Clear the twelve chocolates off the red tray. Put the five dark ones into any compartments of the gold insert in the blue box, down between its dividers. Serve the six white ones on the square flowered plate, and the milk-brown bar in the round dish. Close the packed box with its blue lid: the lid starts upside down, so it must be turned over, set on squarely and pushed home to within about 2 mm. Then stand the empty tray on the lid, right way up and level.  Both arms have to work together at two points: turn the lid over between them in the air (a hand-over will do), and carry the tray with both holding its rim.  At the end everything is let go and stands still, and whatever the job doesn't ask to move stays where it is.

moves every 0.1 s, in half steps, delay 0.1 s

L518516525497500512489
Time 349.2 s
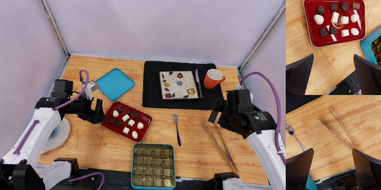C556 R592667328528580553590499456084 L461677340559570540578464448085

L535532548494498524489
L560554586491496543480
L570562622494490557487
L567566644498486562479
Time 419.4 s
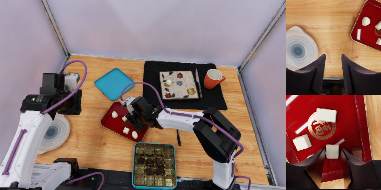C556 R501709346456582538566500575026 L438667343504581558600501492034

R500500498500500498489
R500500500500500498488
R500500500500500498488
R502462502
R504426504
R537402538500514500490
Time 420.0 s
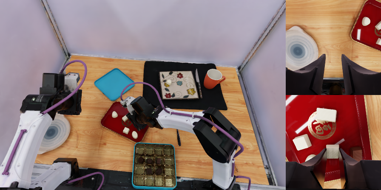C556 R502709345458583537566500575026 L438667343504581558600501492034

R563384576502528504490
R600400616504542506490
R619426637506550504490
R625456638504554504490
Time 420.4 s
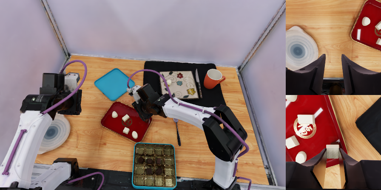C556 R513698360464583544578500563026 L438667343504581558600501492034

R623474634502554502490
R619486635500554502490
R619496637500554500490
R621496634500554500490
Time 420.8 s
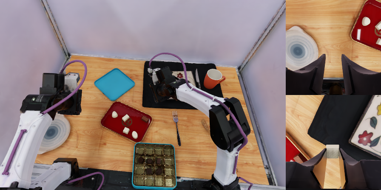C556 R533696382477582553592500539026 L438667343504581558600501492034

R621492634500554500490
R617490629500550500490
R614494621500546500490
R599502598498532500490
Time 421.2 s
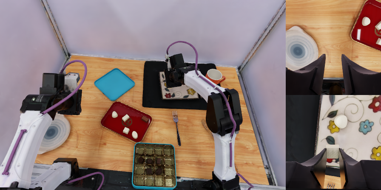C556 R551696404491581558599500514026 L438667343504581558600501492034

R581508575498522500490
R549512539496512500490
R521510513498506500490
hold
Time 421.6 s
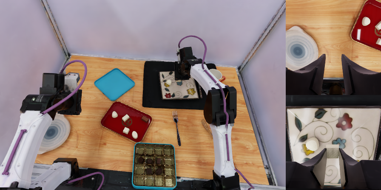C556 R562700414498582557600500504026 L438667343504581558600501492034

R496490500
R496490500
R494490500
R496490502
R496490502
R496490500
R496490502
R496490500
R496490500
R496490502
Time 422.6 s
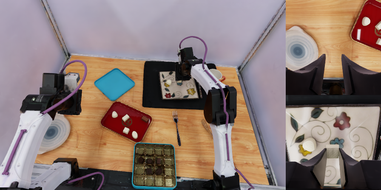C556 R563700414498582557600500504026 L438667343504581558600501492034

R496492502
R496492502
R498492502
R500492502
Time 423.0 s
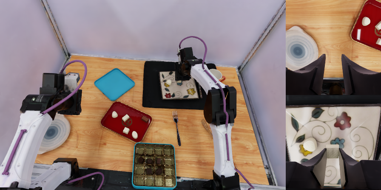C556 R562700414497582557600500504026 L438667343504581558600501492034

R500492502
R502492502
R500492502
R502492502
R500492502
R500492502
R500492502
R500492502
R500506502
R500518504
R500530504
R500540502
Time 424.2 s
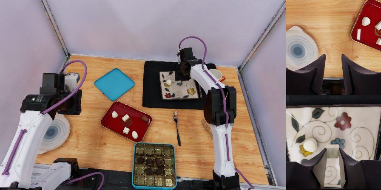C556 R562701414498582557600500504026 L438667343504581558600501492034

R500538502
R500534502
R500524504
R500522504
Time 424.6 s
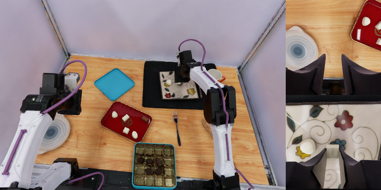C556 R562705414498582558600500504026 L438667343504582558600501492034

R500520502498498500514
R500520500498498500511
R500518500498498498509
R500518500
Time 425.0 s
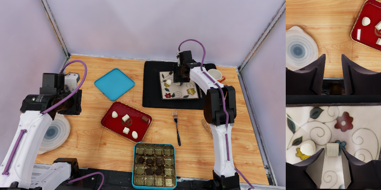C556 R562705414497581558600501504037 L438667343504582558600501492034

R493484492
R487450487
R445432461496490498500
R404416440498484500500
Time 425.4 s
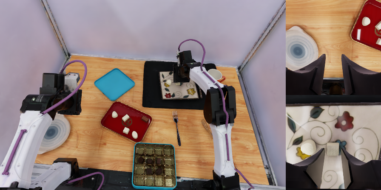C556 R561703413497582557600500504037 L438667343504582558600501492034

R364428417500478500500
R343450400498476502500
R345480394496478500500
R353502399496482500500
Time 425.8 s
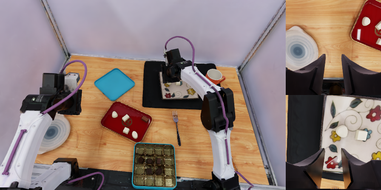C556 R537693400488581557598500520037 L438667343504582558600501492034

R362508407496484498509
R362500413500484500509
R358488415502484502507
R358488413502484502500
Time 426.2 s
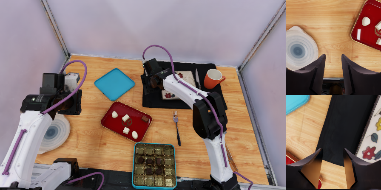C556 R513696385482583553595500533045 L438667343504582558600501492034

R358488413502484502506
R358488415502486502506
R358498419500486500505
R364522417496486494500
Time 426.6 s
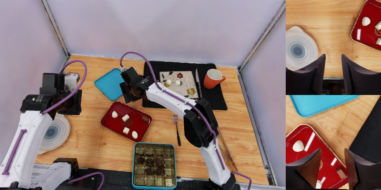C556 R488689372471578555590502545051 L438667343504582558600501492034

R401560428491490491500
R436584442489494487500
R482582469489500487500
R502566494493506488500
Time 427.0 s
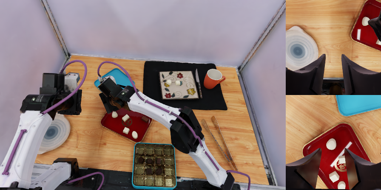C556 R471695360467580550585502553051 L438667343504582558600501492034

R512542507495508492500
R513528509498506494500
R513526509498506494500
R510528507498506494500
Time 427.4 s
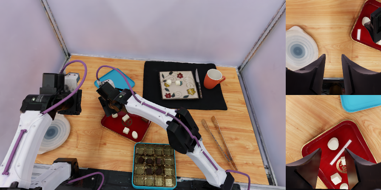C556 R471697360468581550585502552051 L438667343504582558600501492034

R510526507498506494500
R510528507498504494500
R510526507498504494500
R508522505498504496500
R506512506
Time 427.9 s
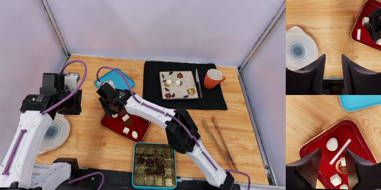C556 R472701360471582550586500551051 L438667343504582558600501492034

R504498504
R502492502
R500492500
R498492500
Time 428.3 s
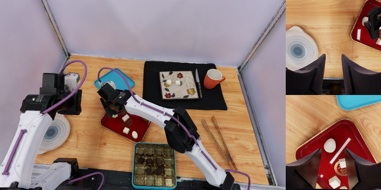C556 R473701361472582550587500550051 L438667343504582558600501492034

R498492500
R500494500
R500496498
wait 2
R490510493500490502500
R479522485502482504500
R479532487502482504500
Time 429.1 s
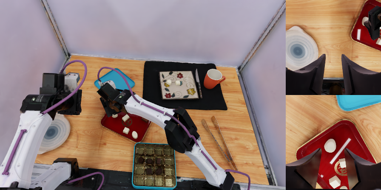C556 R472701361471581550587500550051 L438667343504582558600501492034

R479538485500484504500
R482526493502488506500
R482522499502490506500
R490528495500490502500
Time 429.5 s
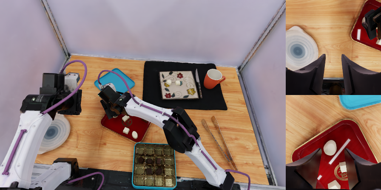C556 R472706361470581550586500552051 L438667343504582558600501492034

R493528488498490498500
R493528486496490498500
R495526486496490498500
R495526486496490498500
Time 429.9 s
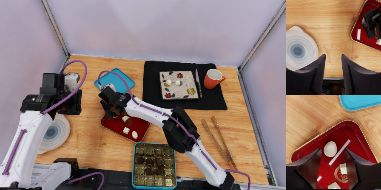C556 R472706361469581550585500552051 L438667343504582558600501492034

R495526486496490498500
R495526486496490498500
R495526486496490498500
R495524488498492498500
R493516492498494500500
R494510496
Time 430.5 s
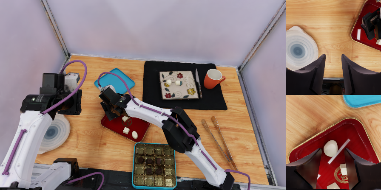C556 R472709360469582548584500555051 L438667343504582558600501492034

R496506498
hold
hold
hold
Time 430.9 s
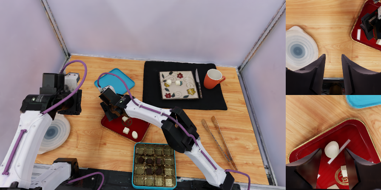C556 R472709360468582548583501556051 L438667343504582558600501492034

hold
R502502500500502498468
R502502500500502500468
R502502500500502500476
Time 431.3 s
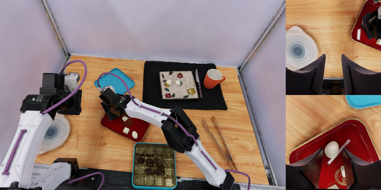C556 R472709360468582548583500556030 L438667343504582558600501492034

R502502500500502500490
R502502500500500498490
R502502500500500498490
R506464502
R508428501
R546404523500508500490
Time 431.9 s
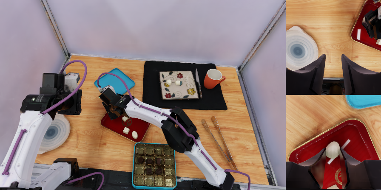C556 R472709359469583547583500556030 L438667343504582558600501492034

R577382543502514502490
R623400566502520502490
R658408588504526504490
R671422597506528506490
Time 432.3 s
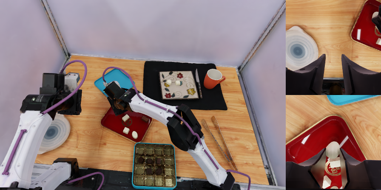C556 R486702366475585547588499548030 L438667343504582558600501492034

R665436596509524507490
R648442595511520509490
R640444591513518509490
R638440593513518509490
